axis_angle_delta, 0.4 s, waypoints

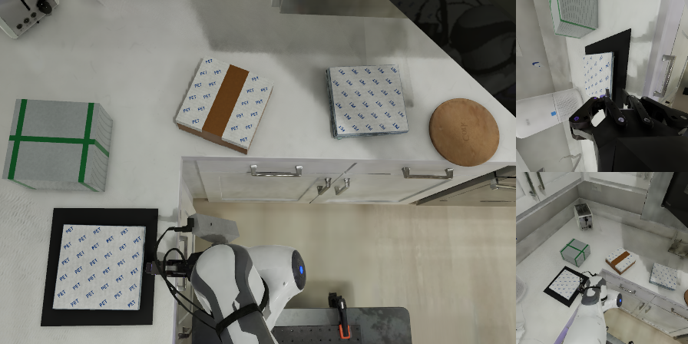R 311 352 52, 4 82 -57, -3 -57 -82, 30. Camera 299 193 990, 23 -7 -97, -2 -100 6

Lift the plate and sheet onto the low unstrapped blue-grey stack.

position: 0.3 0.3 -1.4; rotation: 1.00 -0.05 0.02 8.9
